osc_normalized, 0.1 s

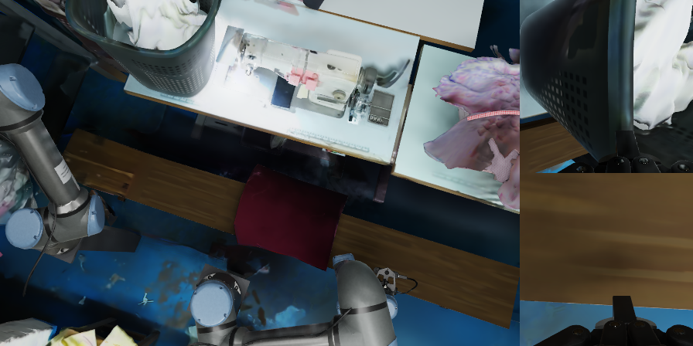R 243 -844 499, 28 -11 -95, 13 -98 15, 0. L 689 419 1176, 5 -65 -76, 8 -76 65, 0. Camera 170 -370 2155, 19 7 -98, 36 -93 0

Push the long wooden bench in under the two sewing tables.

[-0.052, 0.016, -0.037, -0.001, 0.004, -0.012, 1.00, 0.000, 0.000, 0.000, 0.000, 0.000, 0.000, 1.00]
